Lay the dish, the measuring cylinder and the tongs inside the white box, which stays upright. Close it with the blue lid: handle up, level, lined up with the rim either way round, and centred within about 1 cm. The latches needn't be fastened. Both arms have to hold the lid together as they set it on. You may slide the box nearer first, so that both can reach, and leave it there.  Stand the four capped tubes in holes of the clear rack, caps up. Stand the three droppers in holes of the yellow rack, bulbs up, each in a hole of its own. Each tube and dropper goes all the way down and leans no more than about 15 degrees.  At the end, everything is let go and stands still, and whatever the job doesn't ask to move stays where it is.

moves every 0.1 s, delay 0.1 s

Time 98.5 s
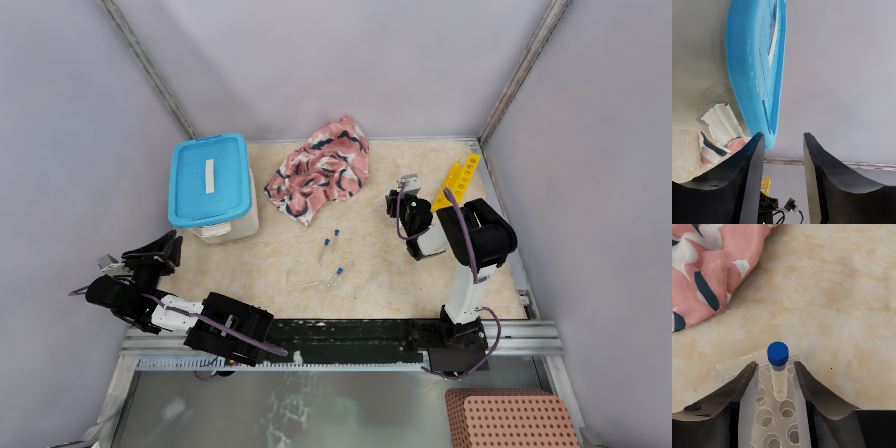C561 R542696387476518595597502524025 L391659332495507600501400507028

hold
R501499495
R502497491
R505508475493501500500
R508514463486503501500
R498511453479506505500
R487509449473509509500
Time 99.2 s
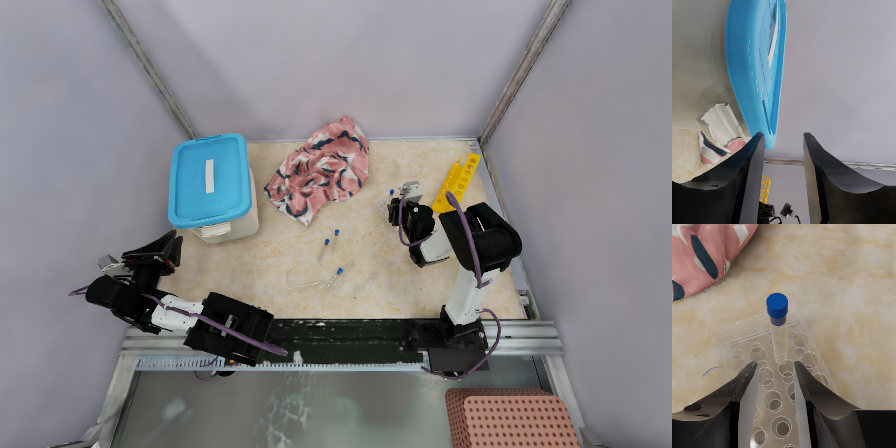C561 R544700379476526594597504524025 L391659332495507600501400507028

R478507446468513512500
R479512442464516512500
R485518441459520509500
R488518445457523507500
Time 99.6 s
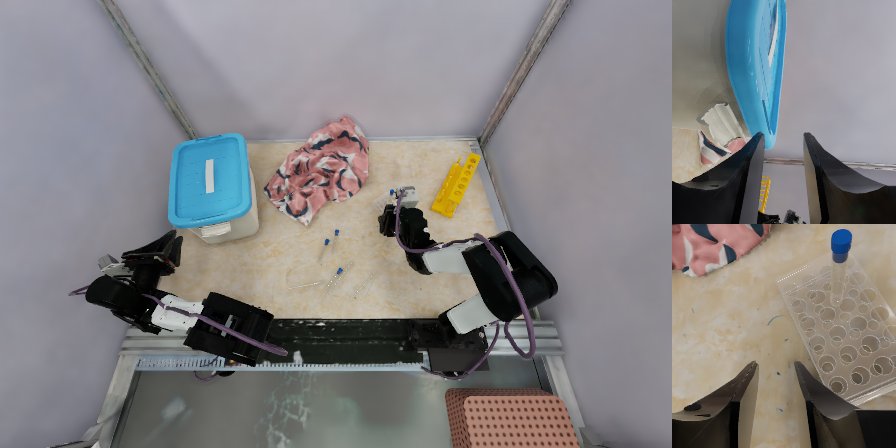C561 R533697364474543586596523517025 L391659332495507600501400507028

R489514447456525505500
R490512446455526504500
R486511442452526503500
R481509440450525502500
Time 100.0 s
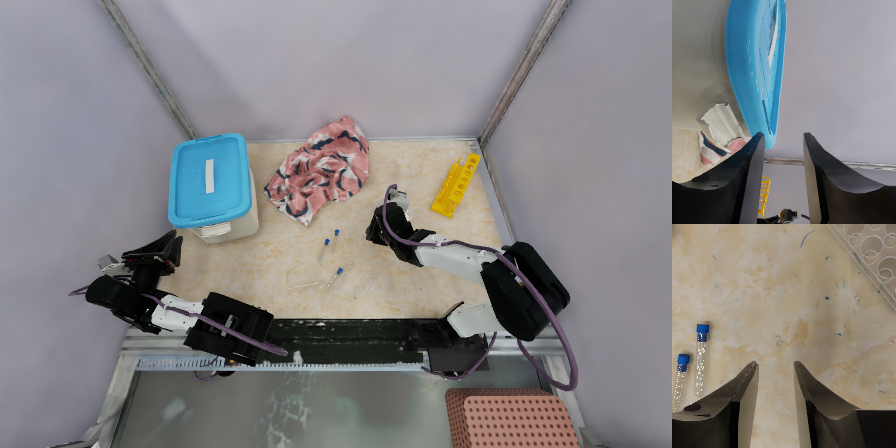C561 R523697352480570568593536491025 L391659332495507600501400507028

R474511439447523501500
R470511437446521501500
R471510441449519500500
R472507446453518499500
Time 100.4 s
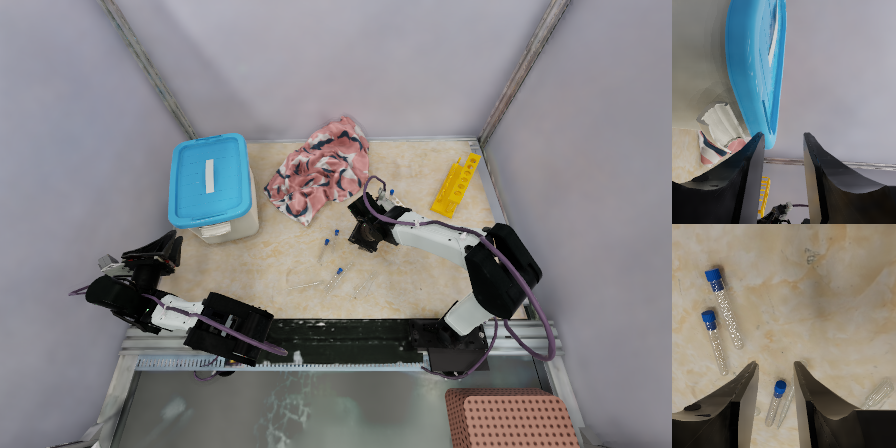C561 R510698341483592536586532459025 L391659332495507600501400507028

R480505450458516497500
R486503452461514496500
R494500458469511495500
R499498465475508494500
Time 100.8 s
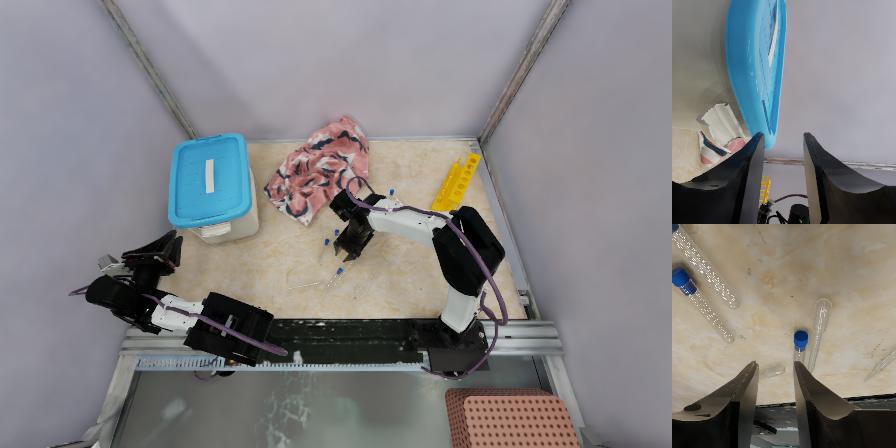C561 R500701331483599504578516439025 L391659332495507600501400507028

R504496473483505494500
R506496480488503495500
R508496484492501495500
R508497487494500495500
